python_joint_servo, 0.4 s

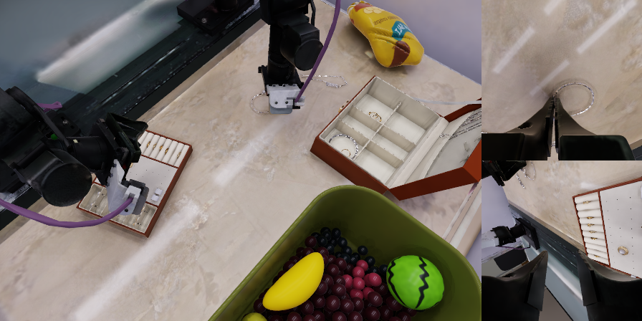R joints 5 73 40 -35 -46 23, 211 -154 125, 20 74 -64, -5 -64 -76, 39. L joints -27 103 58 -26 7 18, 301 145 16, 22 -25 -94, -71 -70 2, 2. Camera 543 -255 622, -30 34 -89, 75 66 0
right.servo_j([0.083, 1.275, 0.706, -0.607, -0.804, 0.393])
right.gripper.move(0.039)
left.servo_j([-0.463, 1.792, 1.006, -0.460, 0.129, 0.316])
left.gripper.move(0.002)

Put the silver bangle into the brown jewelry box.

right.gripper.move(0.040)
left.servo_j([-0.456, 1.795, 1.103, -0.563, 0.113, 0.320])
left.gripper.move(0.000)
